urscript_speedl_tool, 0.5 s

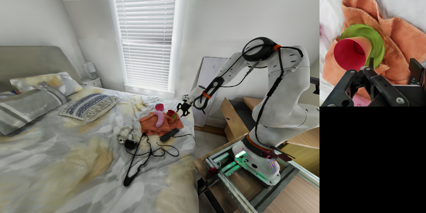R 217 595 748, -39 91 11, 58 33 -74, 65. Camera 693, 2 56 83, 100 -3 0

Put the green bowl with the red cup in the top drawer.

speedl(in_tool([-0.001, -0.001, 0.059, -0.01, 0.00, 0.01]), a=5)
rq_move(202)
